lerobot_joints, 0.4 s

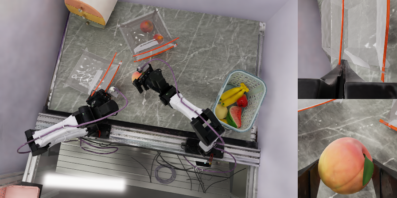R joints 49 103 61 14 -12 0, 297 95 108, 40 79 -47, 86 -49 -9, 75. L joints -55 39 39 -62 -55 -3, 176 292 174, 83 23 -51, -22 -70 -68, 2. Camera -52 -11 1371, 19 3 -98, 17 -99 0
{"right_j1.pos": 49.4, "right_j2.pos": 103.1, "right_j3.pos": 60.9, "right_j4.pos": 14.0, "right_j5.pos": -12.0, "right_j6.pos": -0.4, "right_grip.pos": 81, "left_j1.pos": -55.0, "left_j2.pos": 38.5, "left_j3.pos": 39.2, "left_j4.pos": -61.8, "left_j5.pos": -54.6, "left_j6.pos": -3.3, "left_grip.pos": 2}

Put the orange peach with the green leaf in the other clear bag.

{"right_j1.pos": 50.2, "right_j2.pos": 108.9, "right_j3.pos": 68.0, "right_j4.pos": 22.5, "right_j5.pos": -25.0, "right_j6.pos": -5.7, "right_grip.pos": 73, "left_j1.pos": -55.1, "left_j2.pos": 38.5, "left_j3.pos": 39.2, "left_j4.pos": -61.3, "left_j5.pos": -54.3, "left_j6.pos": -3.1, "left_grip.pos": 1}
